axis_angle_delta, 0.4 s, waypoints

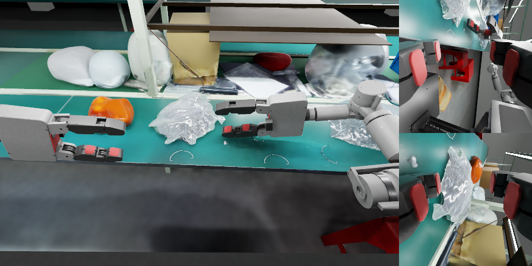R 689 -87 94, 17 95 -26, -2 27 96, 106. L 537 261 139, 18 -93 -32, 0 -32 95, 106. Base. Head 0 46. Camera 137 1 601, 69 0 -72, 1 -100 0

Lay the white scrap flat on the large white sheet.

right position: 0.3 0.4 -1.8; rotation: 0.56 -0.62 -0.55 0.3; gripper: 10.6
left position: -0.1 0.1 -0.1; rotation: -0.83 0.55 0.14 0.4
base: 0.0 0.0 0.0
head: 0.0 -0.1
